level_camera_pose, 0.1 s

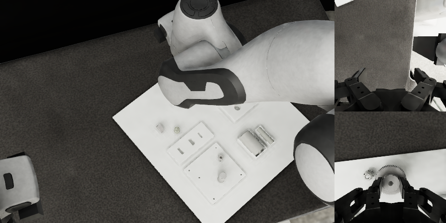R 44 968 473, -4 100 6, 84 0 55, 31. L -253 723 87, 3 100 -2, 33 -3 -94, 85. Camera 1033, 0 93 36, 100 0 0
R511742368496600506584500555031 L437681272503600498533497406085

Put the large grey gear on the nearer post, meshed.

R507740355493599510584500555000
